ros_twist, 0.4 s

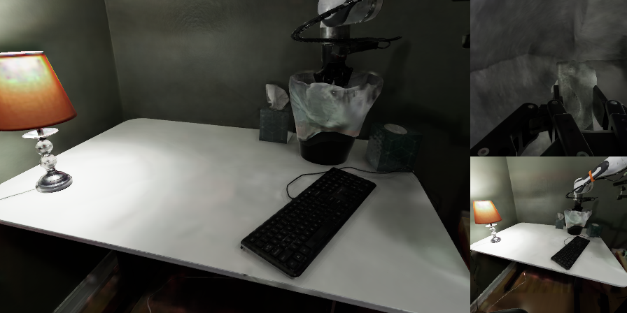R 486 -491 210, -11 -2 -99, 64 77 -9, 34. Camera 317 500 451, 43 -79 -43, -88 -47 0

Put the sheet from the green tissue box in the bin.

twist: {linear: {x: -0.001, y: 0.001, z: -0.130}, angular: {x: 0.00, y: 0.00, z: 0.00}}
gripper: {position: 0.000}
